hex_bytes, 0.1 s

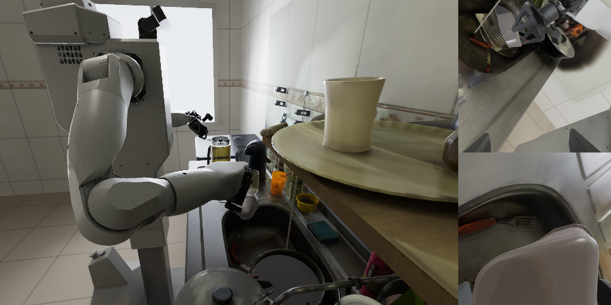R 31 517 809, -6 85 52, 35 -47 81, 86. L -153 335 1208, 35 31 -88, -54 -70 -46, 55. Camera 784, 0 34 94, 100 0 0

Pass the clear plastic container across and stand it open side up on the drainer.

84486E7C97487DD7AA18383A8278CD78E8027B7612
